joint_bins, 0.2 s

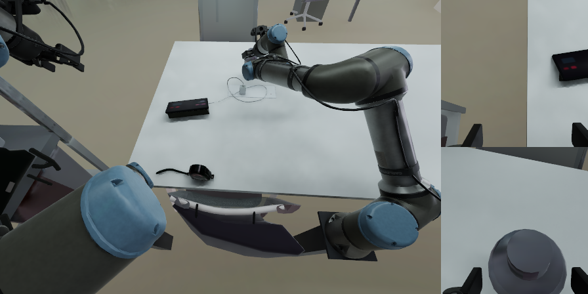R joints -61 -142 -63 -22 84 7, 906 -116 148, 67 24 -71, 34 -94 0, 88. L joints -45 -53 -110 -86 72 39, 370 501 425, 48 1 -88, 3 -100 0, 88. Camera -114 2 760, 54 4 -84, 5 -100 -2

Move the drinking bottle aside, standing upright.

128 123 134 127 128 128 255 128 128 128 128 128 128 255
